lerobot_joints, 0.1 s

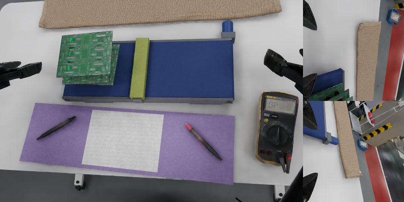R joints -10 -8 -32 -105 6 59 56, 525 -385 122, 81 35 -48, 18 -91 -37, 86. L joints -9 18 12 -110 14 73 -24, 526 299 78, 67 -29 -69, -16 -96 24, 86. Camera 156 -200 752, 34 18 -92, 7 -98 -17
{"right_j1.pos": -9.8, "right_j2.pos": -8.4, "right_j3.pos": -31.9, "right_j4.pos": -105.0, "right_j5.pos": 6.0, "right_j6.pos": 59.1, "right_j7.pos": 55.6, "right_grip.pos": 89, "left_j1.pos": -9.1, "left_j2.pos": 17.9, "left_j3.pos": 12.2, "left_j4.pos": -110.4, "left_j5.pos": 14.4, "left_j6.pos": 73.1, "left_j7.pos": -24.2, "left_grip.pos": 89}

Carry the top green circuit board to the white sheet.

{"right_j1.pos": -8.8, "right_j2.pos": -1.9, "right_j3.pos": -31.1, "right_j4.pos": -112.7, "right_j5.pos": 6.3, "right_j6.pos": 64.2, "right_j7.pos": 50.9, "right_grip.pos": 82, "left_j1.pos": -11.5, "left_j2.pos": 17.8, "left_j3.pos": 13.9, "left_j4.pos": -110.3, "left_j5.pos": 16.3, "left_j6.pos": 77.5, "left_j7.pos": -24.9, "left_grip.pos": 82}
